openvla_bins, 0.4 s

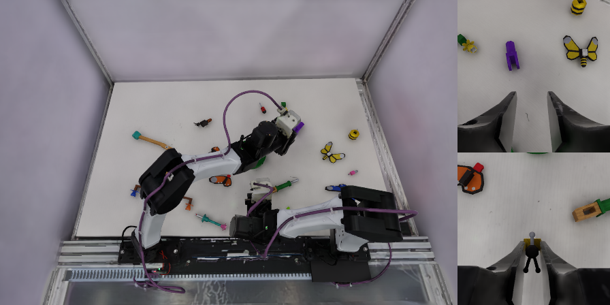R 90 168 948, -6 -52 85, 100 -6 3, 17. L 206 -55 953, 73 -40 55, 64 66 -38, 33. Camera 968, -3 -48 -88

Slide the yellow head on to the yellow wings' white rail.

157 108 119 123 125 150 0 128 128 128 128 128 128 97
